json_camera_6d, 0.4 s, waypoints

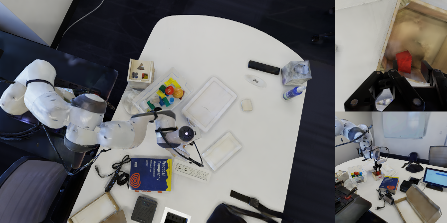R 82 161 1342, 0 18 98, -87 -49 9, 44. Camera 1423, 0 -19 -98
{"arm": {"position": [0.082, 0.161, 1.342], "rotation": [-0.495, 0.854, -0.160, -0.869, -0.487, 0.091], "gripper": 0.044}}

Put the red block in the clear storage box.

{"arm": {"position": [0.086, 0.170, 1.367], "rotation": [-0.496, 0.853, -0.165, -0.868, -0.487, 0.095], "gripper": 0.045}}
